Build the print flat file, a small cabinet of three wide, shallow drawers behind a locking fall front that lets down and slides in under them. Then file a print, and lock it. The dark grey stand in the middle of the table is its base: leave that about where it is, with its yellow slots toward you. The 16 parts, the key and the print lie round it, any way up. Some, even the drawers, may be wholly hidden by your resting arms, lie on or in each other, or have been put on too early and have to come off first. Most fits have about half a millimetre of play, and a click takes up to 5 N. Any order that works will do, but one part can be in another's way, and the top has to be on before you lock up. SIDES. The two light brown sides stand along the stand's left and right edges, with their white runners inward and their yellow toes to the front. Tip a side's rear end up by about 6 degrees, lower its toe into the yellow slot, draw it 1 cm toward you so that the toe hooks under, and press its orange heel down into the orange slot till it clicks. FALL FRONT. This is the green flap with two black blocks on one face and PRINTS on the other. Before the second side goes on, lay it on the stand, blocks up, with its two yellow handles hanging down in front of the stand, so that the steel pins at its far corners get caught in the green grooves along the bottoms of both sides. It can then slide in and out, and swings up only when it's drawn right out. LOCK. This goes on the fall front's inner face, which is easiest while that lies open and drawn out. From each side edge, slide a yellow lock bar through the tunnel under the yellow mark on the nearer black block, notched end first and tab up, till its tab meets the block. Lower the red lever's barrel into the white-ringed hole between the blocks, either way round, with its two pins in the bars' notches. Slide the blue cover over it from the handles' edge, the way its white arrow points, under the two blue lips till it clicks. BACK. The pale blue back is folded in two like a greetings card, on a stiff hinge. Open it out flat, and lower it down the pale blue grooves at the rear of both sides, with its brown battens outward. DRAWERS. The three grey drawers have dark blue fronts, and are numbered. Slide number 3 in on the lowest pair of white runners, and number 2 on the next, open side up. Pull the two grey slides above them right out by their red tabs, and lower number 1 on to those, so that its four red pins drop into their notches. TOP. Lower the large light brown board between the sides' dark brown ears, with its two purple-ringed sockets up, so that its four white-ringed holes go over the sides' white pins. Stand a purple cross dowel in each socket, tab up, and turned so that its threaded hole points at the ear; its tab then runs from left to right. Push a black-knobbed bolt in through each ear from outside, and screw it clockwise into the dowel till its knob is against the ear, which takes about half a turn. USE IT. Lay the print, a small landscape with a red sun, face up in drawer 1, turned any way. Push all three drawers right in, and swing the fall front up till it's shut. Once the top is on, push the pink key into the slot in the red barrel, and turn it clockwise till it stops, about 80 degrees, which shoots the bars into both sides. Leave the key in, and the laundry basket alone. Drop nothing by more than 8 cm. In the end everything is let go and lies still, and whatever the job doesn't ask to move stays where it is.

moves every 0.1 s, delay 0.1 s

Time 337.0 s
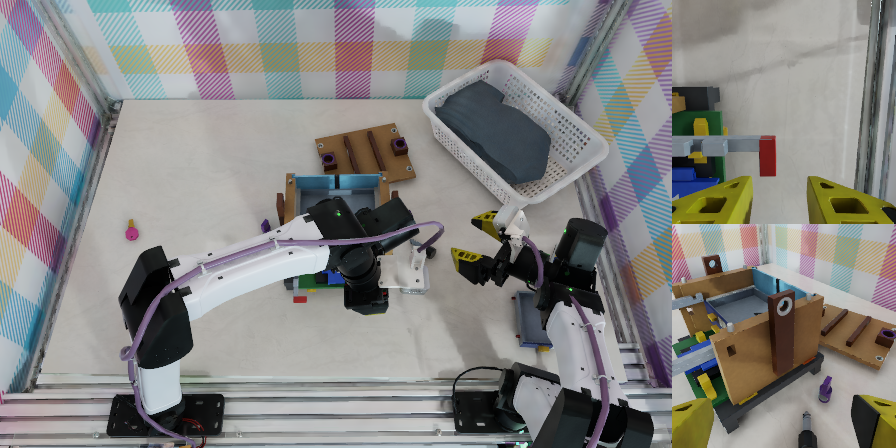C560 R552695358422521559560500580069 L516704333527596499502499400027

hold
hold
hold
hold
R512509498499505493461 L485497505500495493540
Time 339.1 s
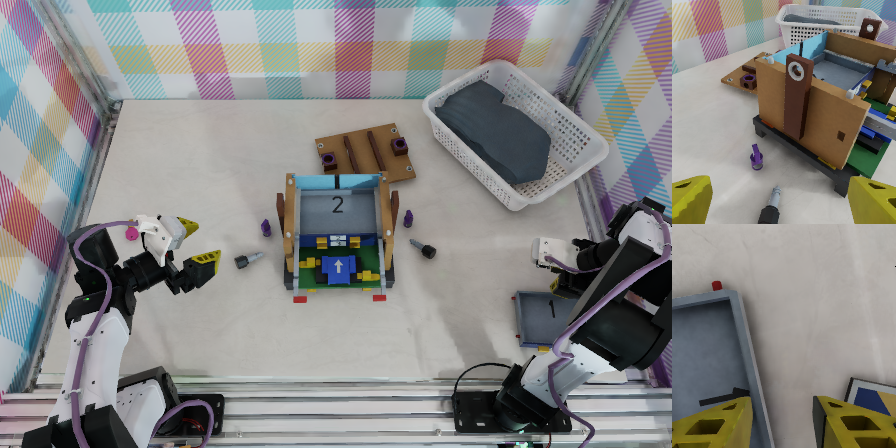C560 R605730351474596514521491597030 L442694356574525562565498424068

R496501483491497503500 L505500499503505497500
R495500485492498503500 L503503499501504497500
R495500486492498503500 L503505499500503497500
R495500488493499503500 L502504499
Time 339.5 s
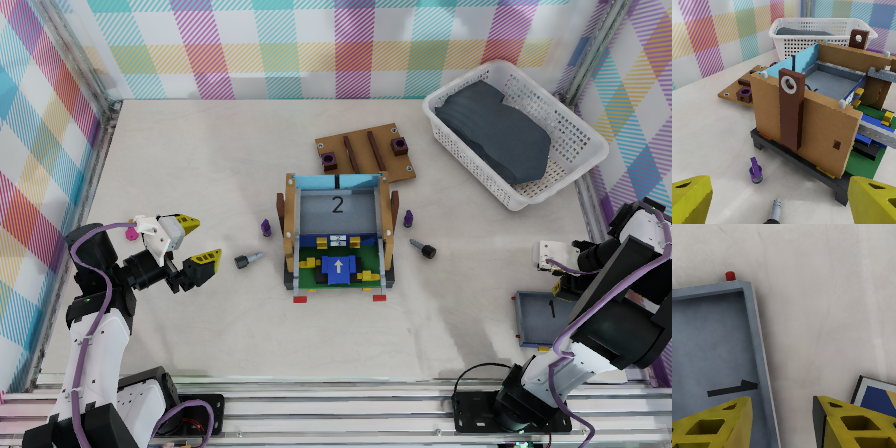C560 R605730349474596511519494598030 L443693356576522561562500422068

R496501490495499503500 L501503500
R497500493497500502500
R498500496
hold
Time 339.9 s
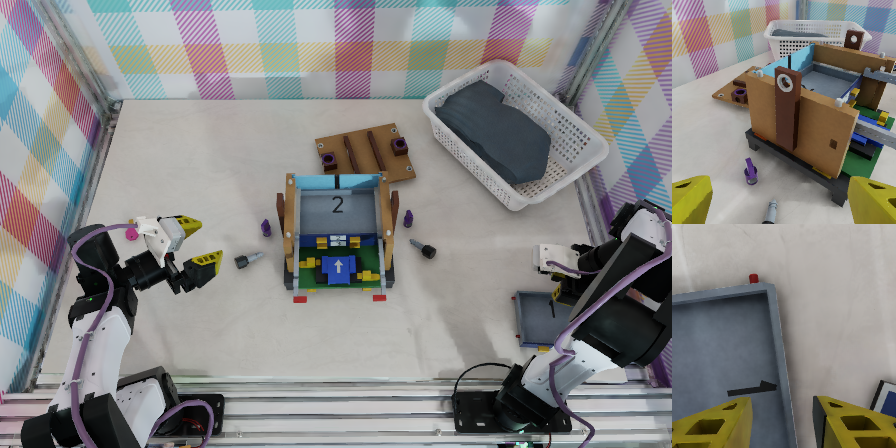C560 R604730347472596506518499598030 L443694356578521560561499421068

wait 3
R497508502
R495515503
R493520503
R494523504
